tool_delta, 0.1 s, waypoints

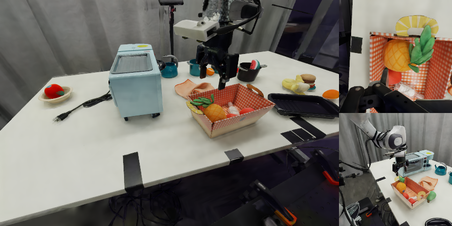R 126 209 403, 3 100 -1, -42 2 91, 88. Camera 393, -2 63 78, 100 4 0

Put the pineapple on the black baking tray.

R508508503498503510500
